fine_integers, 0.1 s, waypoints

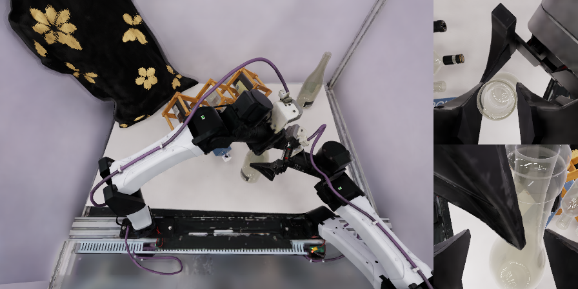R 186 -95 276, 40 92 -2, 92 -40 -4, 85. L 199 -115 332, 33 -72 -61, -92 -39 -5, 33. Camera -111 13 854, 49 3 -87, 1 -100 -3
18568,-9468,27648,-15392,-9614,-14598,8500,19898,-11469,33207,20423,-13960,10482,3260

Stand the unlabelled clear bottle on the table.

19765,-8703,28422,-15262,-9675,-15206,8100,19861,-11525,33272,20461,-13979,10536,0
